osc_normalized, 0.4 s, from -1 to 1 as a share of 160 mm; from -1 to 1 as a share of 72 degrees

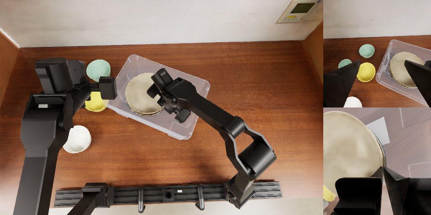R 349 3 97, 24 16 -96, -63 -73 -28, 1. L 354 241 315, 77 -1 -64, -3 -100 -2, 85. Camera 66 28 794, 36 -1 -93, -3 -100 0

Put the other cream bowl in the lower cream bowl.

[0.006, 0.004, -0.057, 0.000, -0.002, 0.002, 0.49, 0.000, 0.000, 0.000, 0.000, 0.000, 0.000, -0.98]
